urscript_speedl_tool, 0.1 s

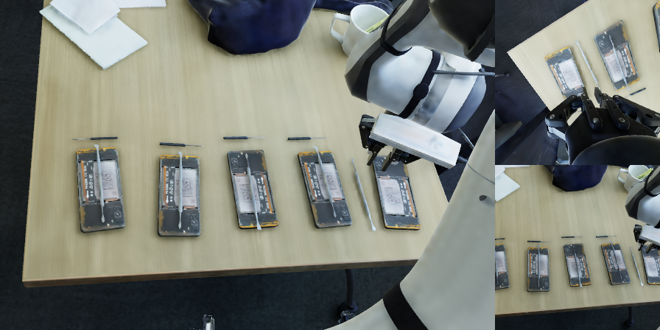R 401 802 578, 0 100 -4, -94 1 33, 25. Camera 850, 16 82 55, 98 -19 0

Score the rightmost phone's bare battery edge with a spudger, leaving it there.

speedl(in_tool([0.097, 0.036, 0.052, 0.01, -0.04, -1.37]), a=5)
rq_move(186)
